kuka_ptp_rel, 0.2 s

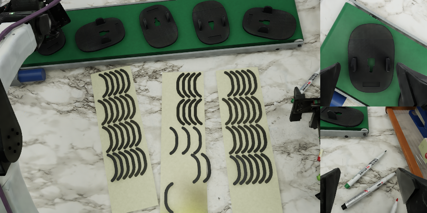R joints 13 94 11 77 11 -4, 361 -256 81, 99 3 -10, 4 -100 9, 87. L joints 3 121 92 -18 -24 -24, 532 394 81, 60 44 -67, 59 -81 -1, 87. Camera 4 0 852, 38 10 -92, 4 -99 -9

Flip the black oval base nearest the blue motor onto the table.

L: PTP_REL {A1 0.08, A2 0.24, A3 -1.04, A4 1.52, A5 -0.11, A6 0.05}
